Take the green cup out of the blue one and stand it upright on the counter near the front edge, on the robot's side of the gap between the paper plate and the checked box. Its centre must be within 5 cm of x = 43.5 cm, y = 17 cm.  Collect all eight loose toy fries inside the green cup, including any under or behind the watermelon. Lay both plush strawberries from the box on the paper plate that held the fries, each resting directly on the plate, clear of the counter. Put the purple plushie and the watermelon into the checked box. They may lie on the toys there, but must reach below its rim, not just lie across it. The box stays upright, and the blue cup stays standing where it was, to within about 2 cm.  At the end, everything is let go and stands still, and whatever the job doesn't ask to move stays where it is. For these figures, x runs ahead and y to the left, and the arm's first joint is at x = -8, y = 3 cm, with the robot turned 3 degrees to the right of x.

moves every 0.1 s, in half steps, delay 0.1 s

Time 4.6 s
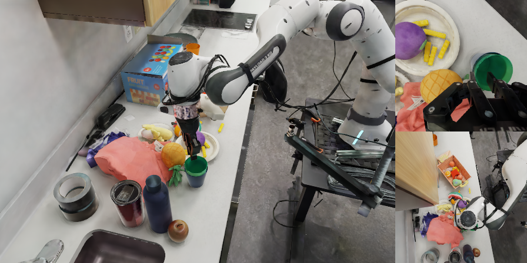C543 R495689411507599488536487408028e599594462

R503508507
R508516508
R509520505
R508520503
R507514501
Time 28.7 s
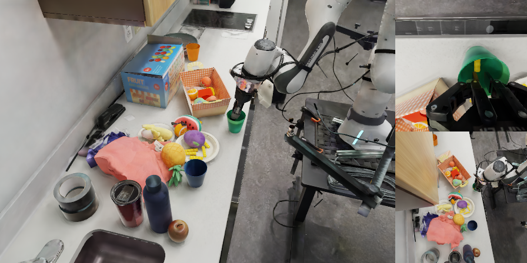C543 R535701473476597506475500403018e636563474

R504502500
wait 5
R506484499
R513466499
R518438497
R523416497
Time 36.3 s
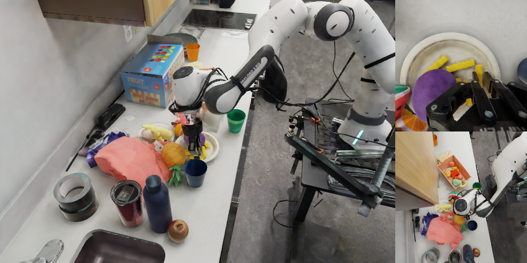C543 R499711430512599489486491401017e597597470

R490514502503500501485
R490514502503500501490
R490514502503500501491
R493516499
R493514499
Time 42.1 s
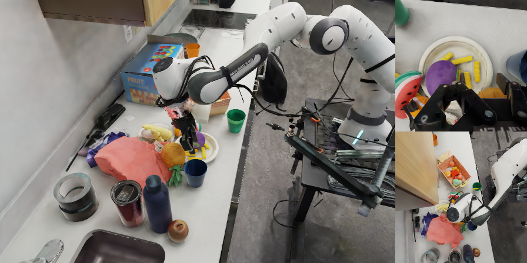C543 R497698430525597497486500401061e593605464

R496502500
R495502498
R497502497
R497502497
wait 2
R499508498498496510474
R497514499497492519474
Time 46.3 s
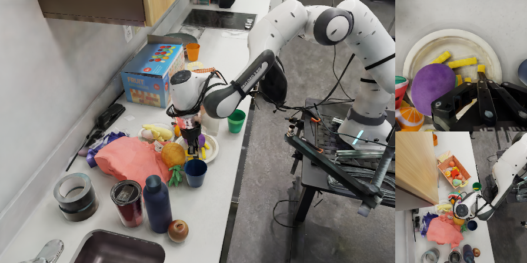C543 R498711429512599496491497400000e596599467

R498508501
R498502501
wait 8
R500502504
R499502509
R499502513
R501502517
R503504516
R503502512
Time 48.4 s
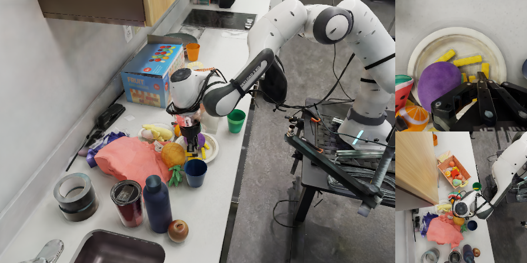C543 R497711432511599495490497401000e596599468

R506480498
R506480498
R506480498
R506482498
R506486498
R506492499
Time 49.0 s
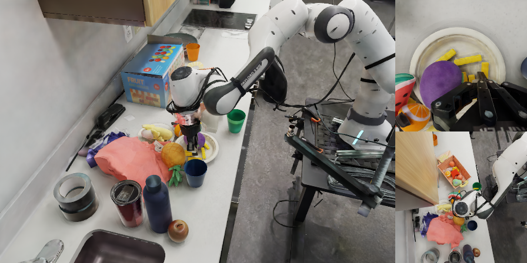C543 R497709432511599496490497401000e596598468

R506498498
R504502498
hold
hold
hold
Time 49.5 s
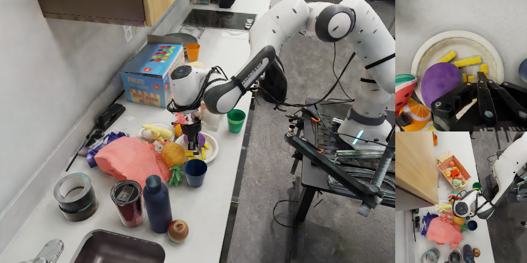C543 R498709432512599496491497400000e597597468

hold
hold
R501492502500512500514
R505486502502522499500
R507470506505544502510
R508458508508560503500
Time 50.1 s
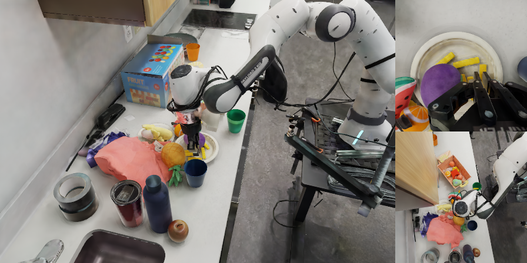C543 R498708431512599494486496401013e597596468

R511446511511580504510
R514440512511594506512
R521444513512604508521
R529450516513608510513
R532464519515608509523
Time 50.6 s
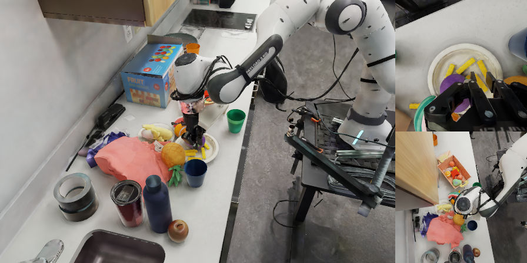C543 R500699433508599493438500422029e603589467

R534476518515608509516
R525492513512598508517
R518506507510590509509
R511514504508570508511
R504518500506554508500
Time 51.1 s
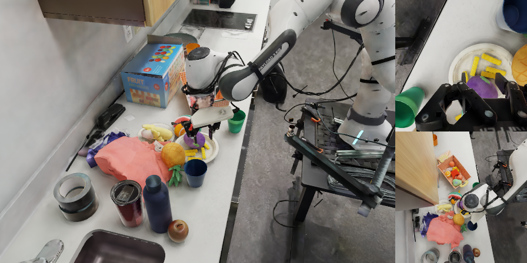C543 R505695436503600498404503472057e609581464

R499512498503534507500
R497506497502520506500
R496500495500512504500
R494498496500508504500
R493498494501506506500
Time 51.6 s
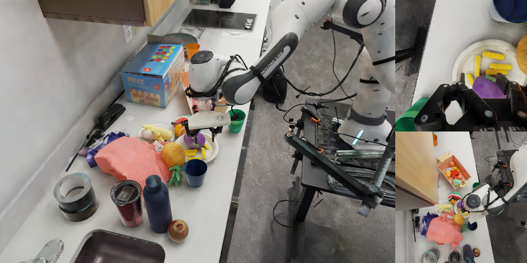C543 R506698437502600499401502489060e610580462

R493498494502504506500
R498498494
R498500496
hold
hold
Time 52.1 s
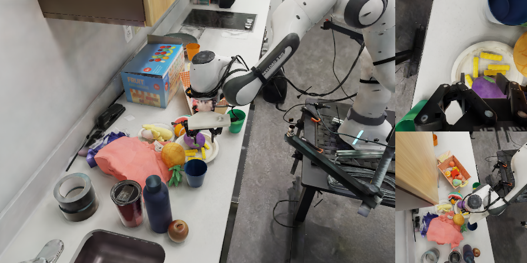C543 R505697436500600499400500491060e610580462

R498500505
R499500503
hold
hold
hold
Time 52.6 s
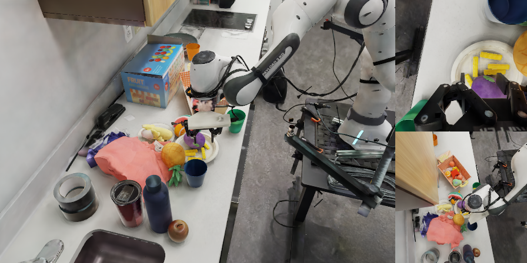C543 R505697436500600500400500491060e611580462

hold
hold
R499514498500498500462
R499528498500494500462
R498552496497496499464
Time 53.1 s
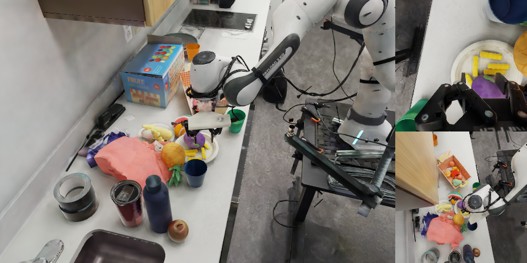C543 R505698436500600501400500491053e610580462

R497570497497496499474
R494574496497496499482
R490570498497496499491
R488550498
R489530500
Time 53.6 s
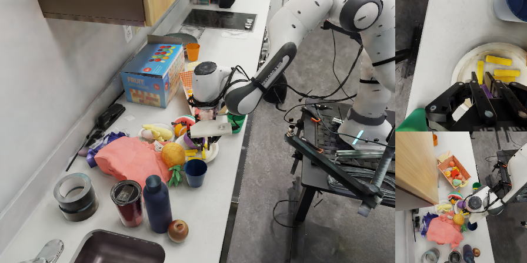C543 R507707436500600500401500490021e608583461

R487516501
R487510501
R487508501
R487508501
R487516501
R487524501
R489528500
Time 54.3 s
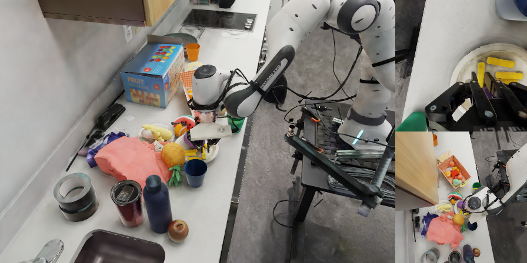C543 R506709436500600500401500489021e607584461

R491530499
R491522499
R491514499
R491506499500500500479
R493502499500500500479
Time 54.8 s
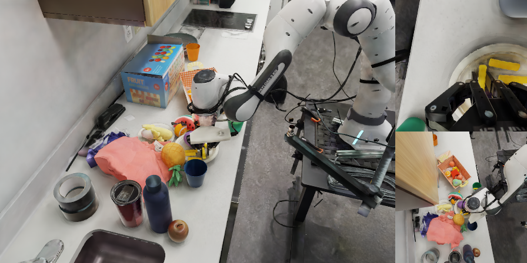C543 R506713436500600500401500489020e605586461

R495500498500500500482
R497502499500500500490
R500502500502500499490
R502502499502500499490
hold
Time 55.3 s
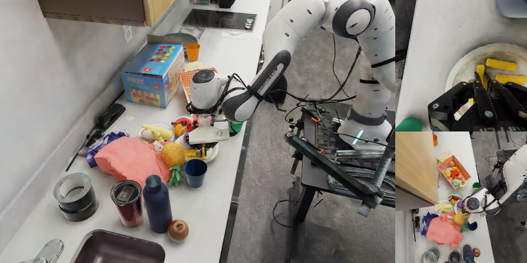C543 R505713436500600500401500489011e604587461

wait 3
R502496499
R502490499
R502490499
R503492501
R503492503
R503492503
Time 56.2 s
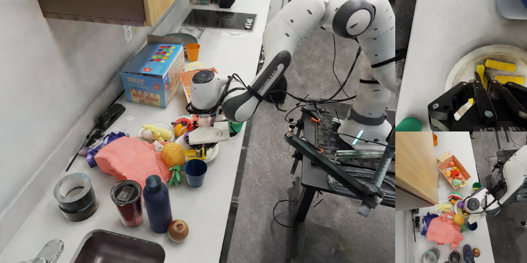C543 R505713436500600500401500488011e604587461

R503492503
R503492503
R503492503
R503494501
R503494501
R504494500
R504496500
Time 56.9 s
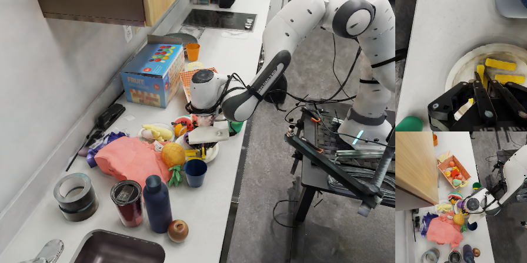C543 R505713436500600500401500489011e604587461

R504496500
R504496500
R504496500
R504498500
hold
R504502500
R504502500
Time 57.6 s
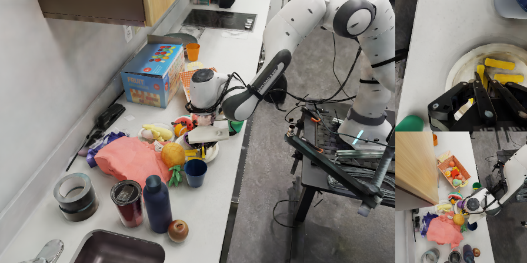C543 R505712436500600500401500489011e605586461

hold
hold
hold
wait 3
R500484496
R504468489
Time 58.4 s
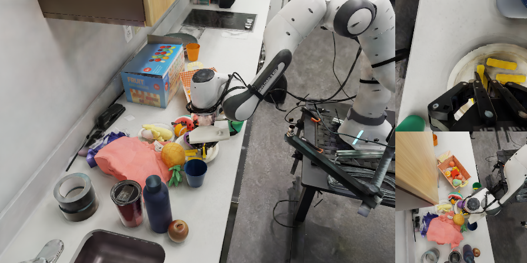C543 R505712436500600500401501489011e605586461

R507444482498498501490
R514428477
R523430488500476496490
R532438499502456495490
R555446537501432493490
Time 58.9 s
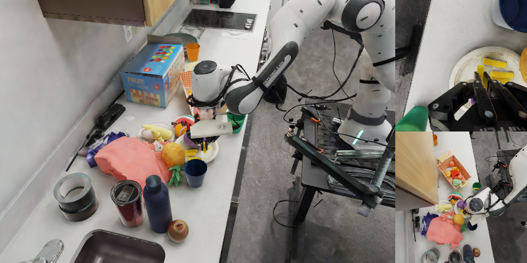C543 R506702434500600501401500484011e610581461

R575448574503418492490
R595450610503418492490
R607448628504422494490
R617450635504426494490
R619454632505428496490
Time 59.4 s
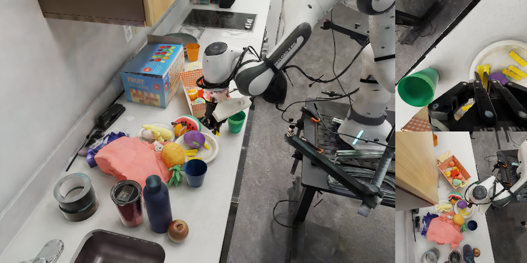C543 R519693449503600503418505442011e621572466

R615464622505420496490
R607474613506412498490
R575492583504414498490
R546506556504418500490
R514516529503440501490
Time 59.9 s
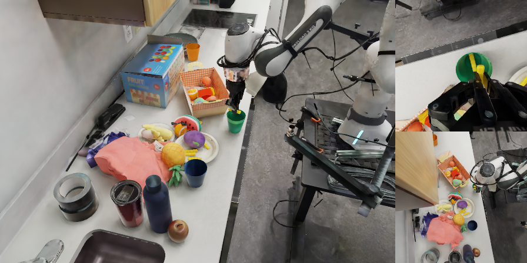C543 R538688471506600508455509411011e637562470

R493522509501458502490
R490520502502476504490
R492518501502484504490
R489514500502488504490
R485508500500490504490
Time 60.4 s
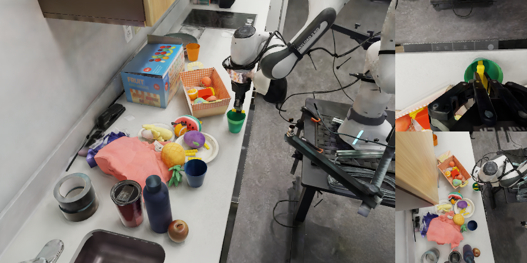C543 R542691473505599510472511405011e640561470

R480504500500492504490
R480502500500492504490
R480500500500492504490
R481500502499492503490
R484512503501494502490
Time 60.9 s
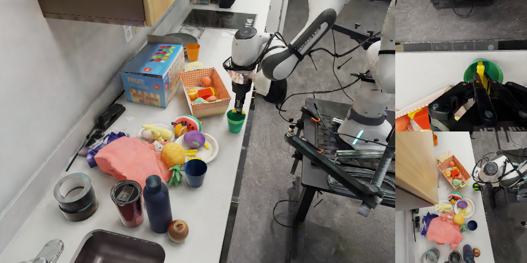C543 R542692473504599510474510404011e639561470

R486524504
R489538500
R491546499
R493548499
R495546498
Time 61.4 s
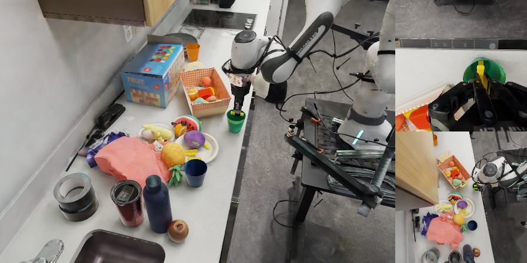C543 R541696474503599510477510403011e637562471

R495532498
R495520498
R494510501500504500514
R494506501501504502507
R494504501500504500507
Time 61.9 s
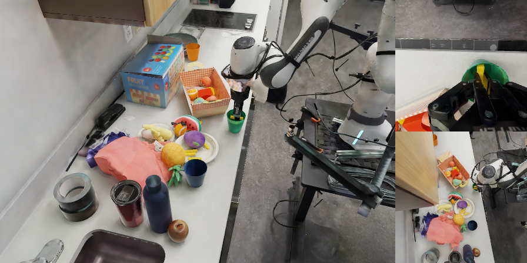C543 R541700473503599510477510403015e634564472

R496504500
R496502502
R496500500
R496500500
hold
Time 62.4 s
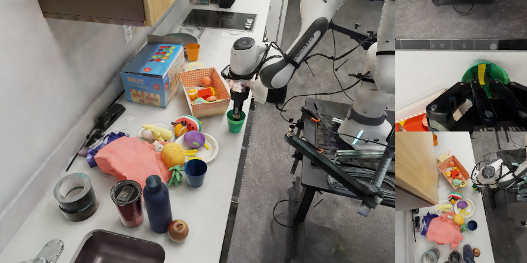C543 R541701473503599510475510404018e633564472

hold
hold
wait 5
R506480499
R511460500
R511422500503502501500
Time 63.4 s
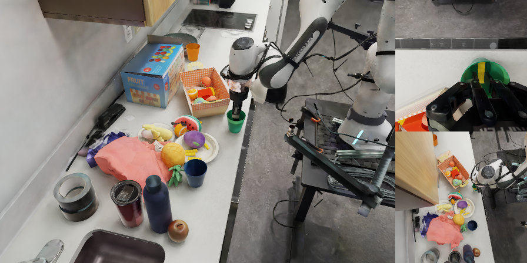C543 R540700474503599510475510404018e634564472

R510388498503504501500
R505376517510512502514
R502378536514520503514
R493414579519526503522
R483450618523528503513
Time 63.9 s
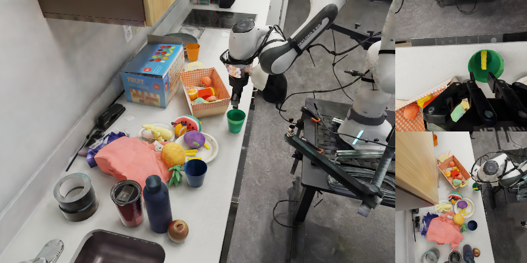C543 R539683477503599515469515406031e641561471

R469490652526532504525
R457518669528536503519
R436534666527538502527
R418542659527536502522
R398544648524532501523
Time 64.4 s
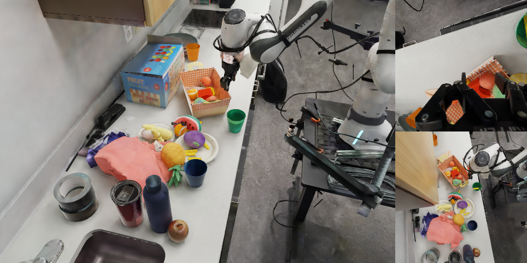C543 R533680506505595532449530419060e636563475

R387542642522530501515
R387538627520526500513
R389534613518522501506
R408526585513516501508
R425520565511512500500
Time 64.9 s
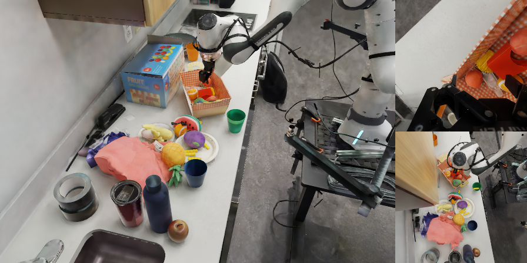C543 R516687531510590542435538434086e617575482

R450512536506506499500
R470504517
R483498505
R492496501
R496496500
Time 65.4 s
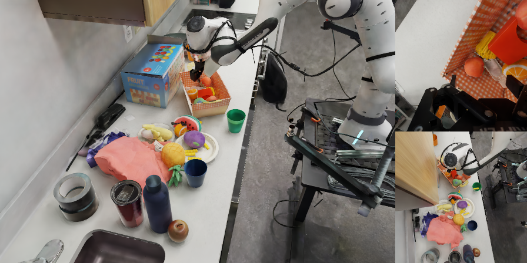C543 R509689538511589544433539438088e610583485

hold
hold
hold
hold
hold
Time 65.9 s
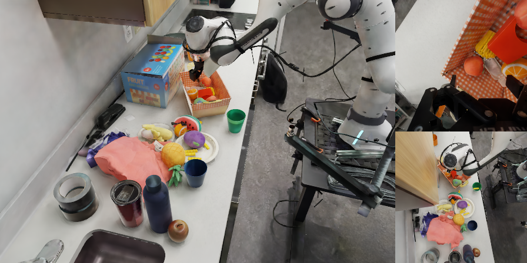C543 R508689537511589545433540438088e609583485

hold
hold
hold
hold
hold
R503516512500500500475
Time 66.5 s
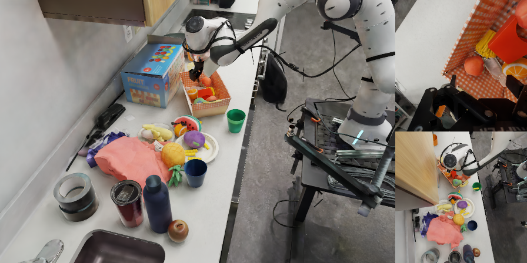C543 R508689538511588545433540438088e609583485

R506530524500500500475
R506546530500500500478
R503556532500500500487
R497544523
R493528514
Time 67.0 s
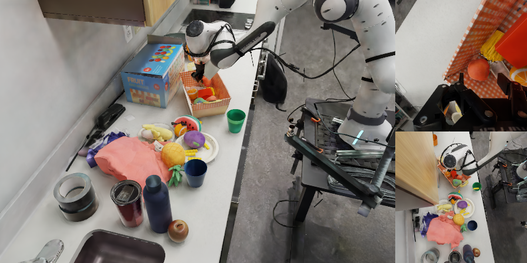C543 R510694541514588546434543439064e608585485

R490512507498498505500
R488502503499498507500
R490500502499498507500
R492502501498498505500
R498510505
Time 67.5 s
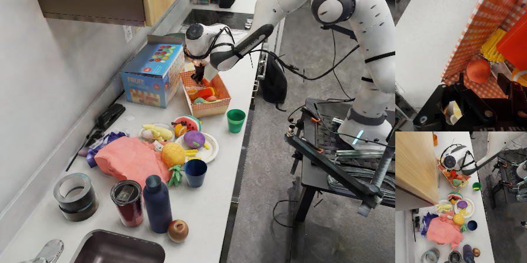C543 R510696543513588546434542438064e606587486

R501518508
R504526509
R507532510
R507534510
R507534510
